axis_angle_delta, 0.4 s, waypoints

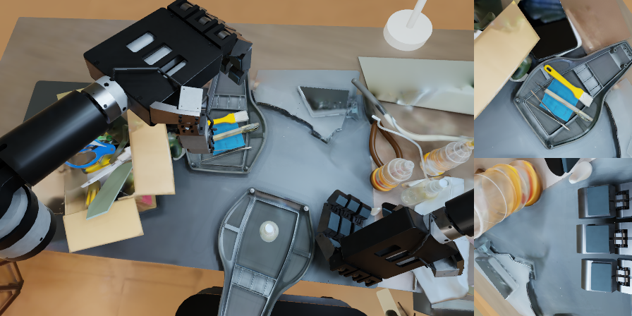R 490 -164 17, 84 -4 -54, 11 -96 25, 24, tips -111 -69 128, -96 -95 126, -72 -114 125, -51 -134 119. L 589 140 195, -19 15 -97, 98 9 -17, 114, tips -113 44 143, -159 172 128, -135 195 128, -108 213 121. Camera 387 39 613, 31 10 -95, 8 -99 -8

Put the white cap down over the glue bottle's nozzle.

right position: 0.0 0.1 -0.2; gripper: 1.3; thumb: 0.0 -0.2 -0.2; index: 0.6 0.8 -0.5; middle: 0.6 0.8 -0.5; ring: 0.5 0.8 -0.5
left position: 0.0 0.0 0.0; thumb: 0.0 0.0 0.0; index: 0.0 0.0 0.0; middle: 0.0 0.0 0.0; ring: 0.0 0.0 0.0
